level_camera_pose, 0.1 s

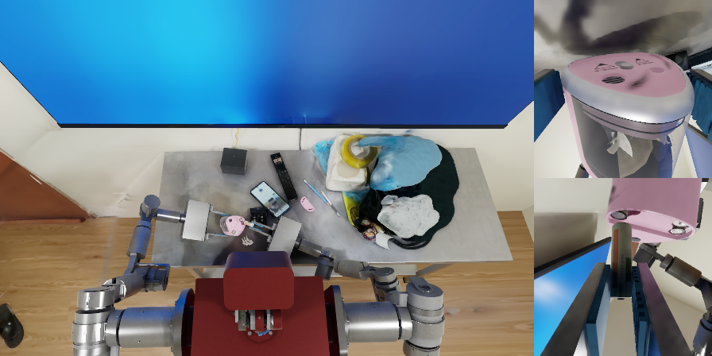R -37 1209 392, -93 -13 34, -36 26 -89, 13. L -150 1275 415, 89 45 0, 13 -24 96, 73. Camera 1311, 1 90 44, 100 -1 0
R491802348407487534464526411013 L462819354589545500513476596073

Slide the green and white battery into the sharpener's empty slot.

R489804348407486534464526411009 L462819353588547499513477596033
